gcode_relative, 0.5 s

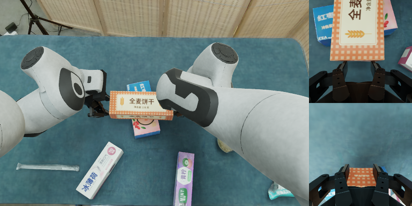R 526 -109 92, -5 25 -97, -100 -4 4, 46. L 519 143 92, 0 -35 -94, -100 -5 2, 46. Camera 240 -29 852, 36 0 -93, 2 -100 1

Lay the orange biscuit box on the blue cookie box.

T1 G91 G1 X0.1 Y-1.9 Z-6.8 A0.2 B0.1 C-0.1 S45.9
T2 G91 G1 X0.0 Y1.4 Z-6.4 A0.0 B-0.1 C-0.3 S46.0
